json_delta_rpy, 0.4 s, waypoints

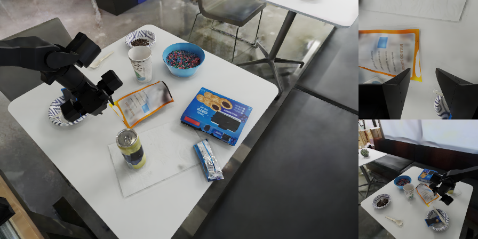R 383 26 77, 27 -9 -96, -93 24 -29, 43. Camera 234 -407 566, 44 37 -82, 64 -77 0

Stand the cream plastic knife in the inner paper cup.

{"arm": {"position": {"x": -19.2, "y": 46.1, "z": 5.1}, "rotation": {"roll": 6.8, "pitch": 16.4, "yaw": 39.5}, "grip": 0.44}}
